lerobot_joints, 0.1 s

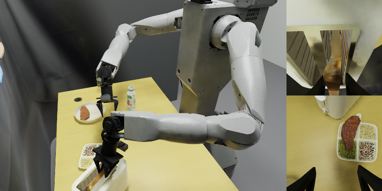R joints -74 -31 92 90 -56 -46 25, 605 85 231, 10 52 -85, 97 -22 -2, 60. L joints 45 50 -52 -85 -56 -25 76, 688 375 187, 33 24 -91, -58 81 0, 28. Camera 691 841 854, -28 -78 -56, -94 34 0
{"right_j1.pos": -74.5, "right_j2.pos": -30.9, "right_j3.pos": 91.5, "right_j4.pos": 89.7, "right_j5.pos": -56.0, "right_j6.pos": -46.3, "right_j7.pos": 24.9, "right_grip.pos": 67, "left_j1.pos": 44.6, "left_j2.pos": 49.5, "left_j3.pos": -51.5, "left_j4.pos": -85.1, "left_j5.pos": -55.7, "left_j6.pos": -24.6, "left_j7.pos": 75.6, "left_grip.pos": 32}

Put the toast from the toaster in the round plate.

{"right_j1.pos": -78.3, "right_j2.pos": -42.1, "right_j3.pos": 95.4, "right_j4.pos": 98.7, "right_j5.pos": -50.5, "right_j6.pos": -40.0, "right_j7.pos": 34.0, "right_grip.pos": 67, "left_j1.pos": 44.7, "left_j2.pos": 49.3, "left_j3.pos": -51.6, "left_j4.pos": -85.1, "left_j5.pos": -55.8, "left_j6.pos": -24.5, "left_j7.pos": 75.8, "left_grip.pos": 20}
